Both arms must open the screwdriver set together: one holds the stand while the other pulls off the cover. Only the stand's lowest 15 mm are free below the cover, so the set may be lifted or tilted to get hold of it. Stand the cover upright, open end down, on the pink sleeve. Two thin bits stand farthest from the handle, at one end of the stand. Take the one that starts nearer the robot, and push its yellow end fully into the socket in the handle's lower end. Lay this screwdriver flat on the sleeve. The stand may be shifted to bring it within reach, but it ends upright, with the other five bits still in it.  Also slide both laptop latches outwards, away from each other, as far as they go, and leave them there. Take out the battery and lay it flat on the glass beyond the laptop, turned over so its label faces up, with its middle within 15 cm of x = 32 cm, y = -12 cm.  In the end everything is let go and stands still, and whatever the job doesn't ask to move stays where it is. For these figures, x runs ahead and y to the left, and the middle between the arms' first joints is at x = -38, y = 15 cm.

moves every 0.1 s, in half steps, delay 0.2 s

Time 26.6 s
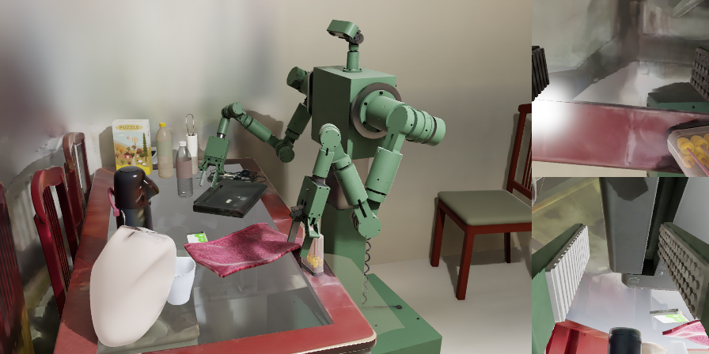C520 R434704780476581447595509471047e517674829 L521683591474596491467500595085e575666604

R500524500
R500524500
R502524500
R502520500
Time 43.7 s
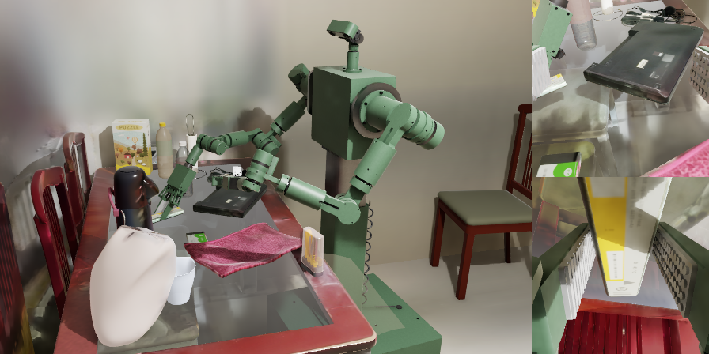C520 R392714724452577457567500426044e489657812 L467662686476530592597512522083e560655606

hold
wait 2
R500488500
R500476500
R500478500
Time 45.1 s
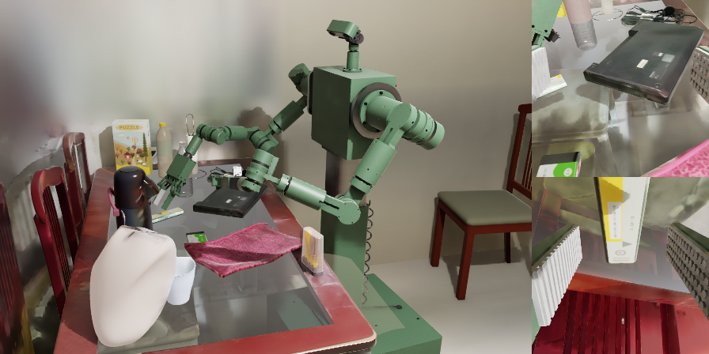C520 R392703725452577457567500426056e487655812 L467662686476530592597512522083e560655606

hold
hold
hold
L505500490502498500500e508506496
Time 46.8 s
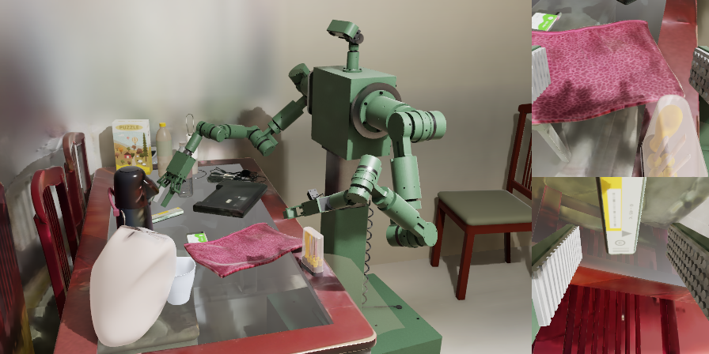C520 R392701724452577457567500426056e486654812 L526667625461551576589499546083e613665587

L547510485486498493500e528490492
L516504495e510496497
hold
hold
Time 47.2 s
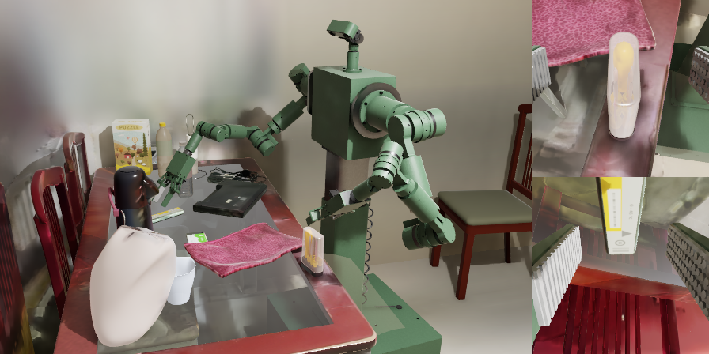C520 R392701724452577457567500426056e486654812 L541670619463564568588500548083e623662584

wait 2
L496512504e502502502
L487542517e509512517
L480574535500502498500e518520535
L482590545e524524543
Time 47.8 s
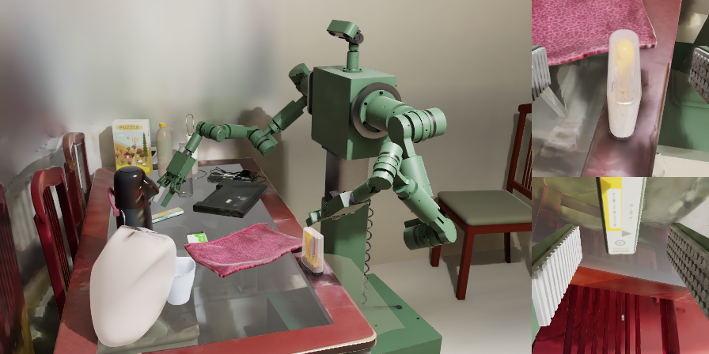C520 R392701724452577457567500426056e486654812 L540672620463564568588500548083e624663585

L490582546e526522543
L498552532e518512529
L501520514e507504512
L502504502
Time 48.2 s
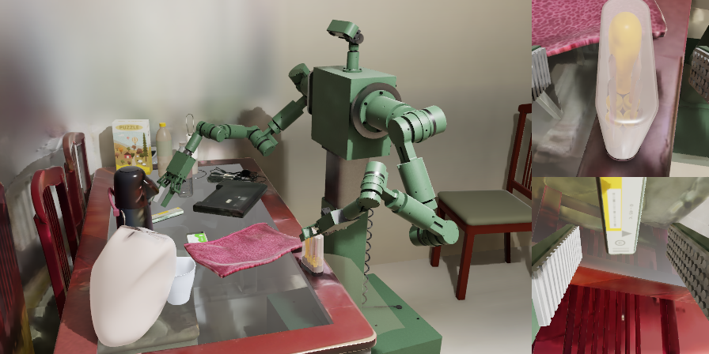C520 R392701724452577457567500426056e486654812 L536689628464564568588500547083e628667593

hold
hold
hold
L500500500500500500491
L500500500500500500491
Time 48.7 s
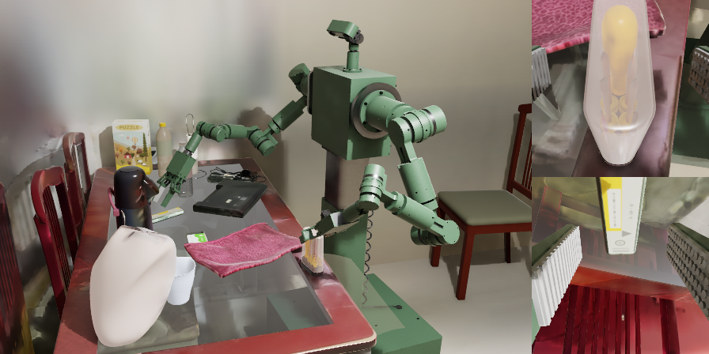C520 R392701724452577457567500426056e486654812 L536690629464564568588499547083e629667594

L500500500500500500482
L500500500500500500482
L500500500500500500482
L500500500500500500482
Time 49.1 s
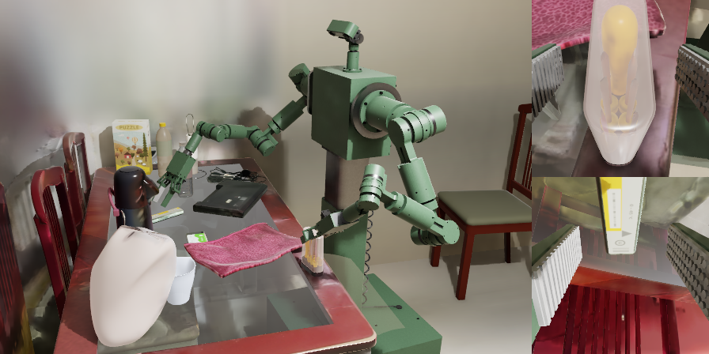C520 R392701724452577457567500426056e486654812 L536690629464564568588499547065e629667594

L500500500500500500482
L500500500500500500482
L500500500500500500482
L500500500500500500482
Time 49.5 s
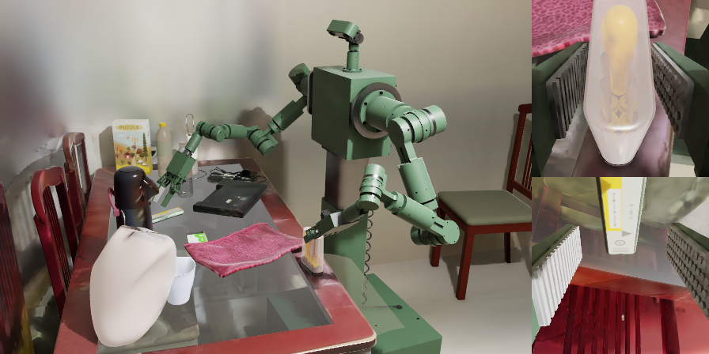C520 R392701724452577457567500426056e486654812 L536690629464564568588499547038e629667594

L500500500500500500491
L500500500500500500491
R500496500508488508500 L500496500500500500491
R502494500515474515500 L500494500
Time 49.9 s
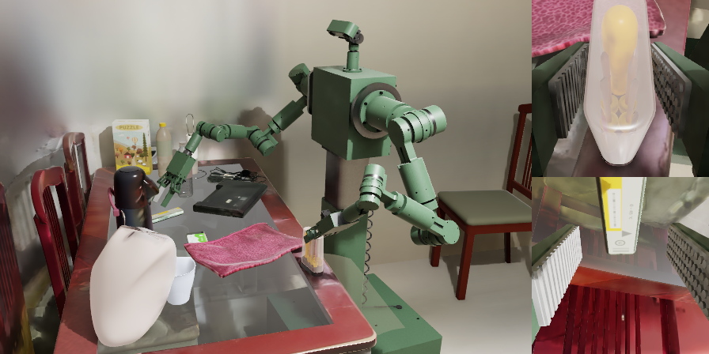C520 R392701724452577457567500426056e486654812 L536690629464564568588500547038e629667594

R504492498517472515500 L498490500
R504488498517472517500 L500488500
R506486498517472517500 L500486500
R508484498517472515500 L498484500
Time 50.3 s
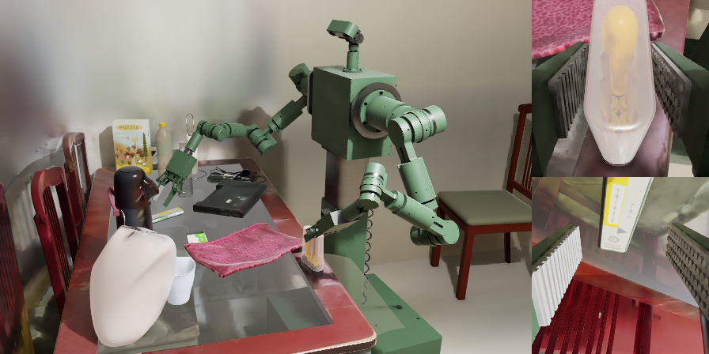C520 R393699724452576457579515440056e485653814 L536689629465564568588499547038e629667593

R508480496517472515500 L498482500
R508480496519472517500 L500480500
R510478497517472517500 L500478500
R512476497515474515500 L498476500
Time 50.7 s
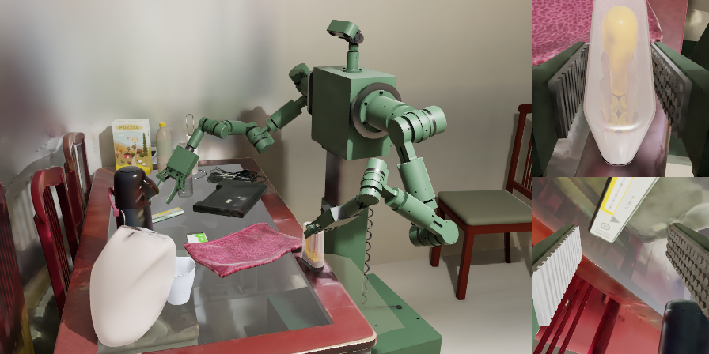C520 R395696724452577457587532462056e483651816 L536685630465564568588499547038e628667592

R506484498510484509500 L498484500
R506484498510484509500 L500484498
R512478497515478513500 L500478500
R508482496511484511500 L498484500
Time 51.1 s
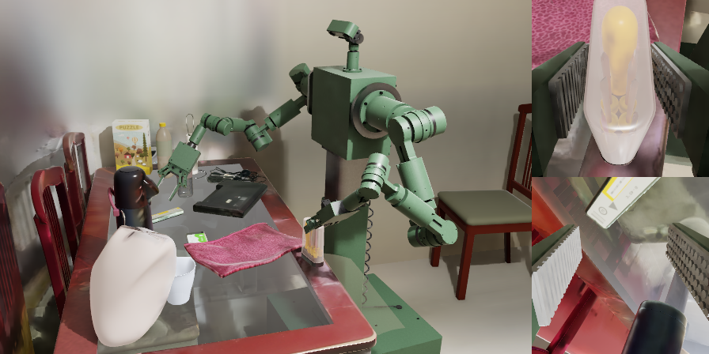C520 R397691723452576456588544481056e481648818 L536681630465564568588499547037e626666590

R506482496509484511500 L500484500
R510478497513478513500 L500478500
R510482497510482509500 L498480498
R504492498504494504500e502504494 L498490500
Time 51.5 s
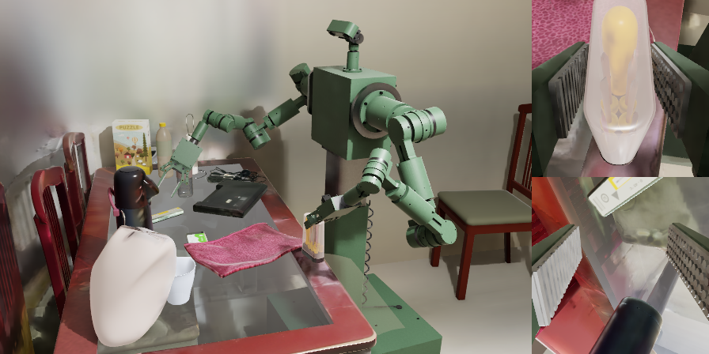C520 R399687722452576457585552498056e479646819 L536677630465564568588499547037e625665588

Re504506492 L500498500
hold
hold
hold
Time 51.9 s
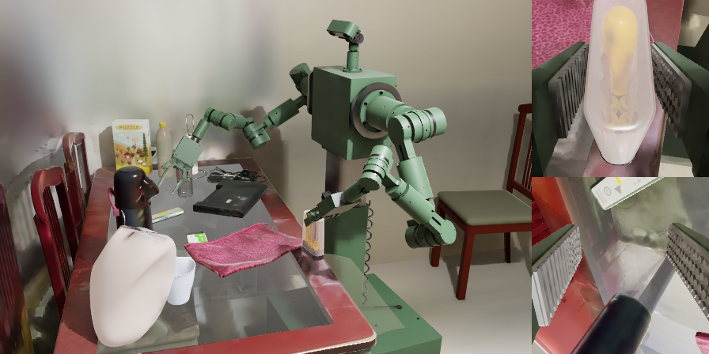C520 R400686722452576457583555504056e479646819 L536675629464564568588500547037e624664586

hold
L494500504e494502502
L477502515506502500490e477510509
L456502532514506501490e453518517
L437502553518508501490e430522526
L424502574520512501490e410522533
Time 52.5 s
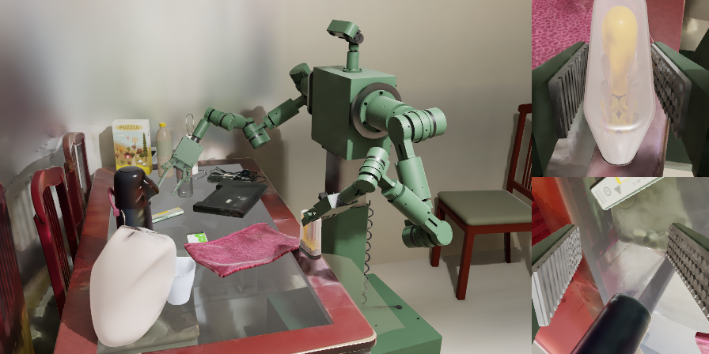C520 R400686722452576457583555504056e479646819 L533676632466562571589498545037e619666588

L417500598518520499490e392516540
L418496618512526499490e375506543
L425492634508530500490e371494549
L436488641502534504490e373482551
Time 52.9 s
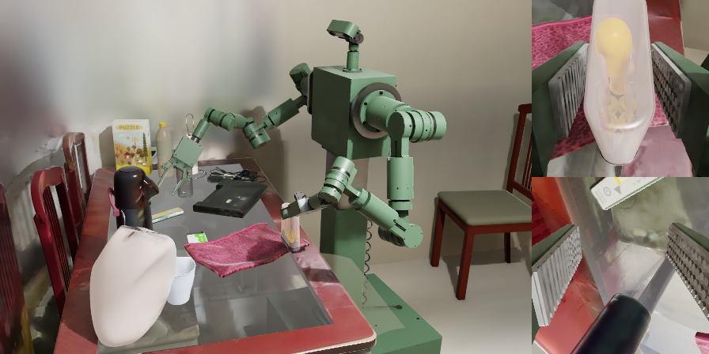C520 R400686722452576457583555504056e479646819 L516677650475552582594491534037e599669595

L448488643494536506490e375468553
L465490632486536507490e385458552
L476490617483532509490e399454551
L485492595483528509490e420456544
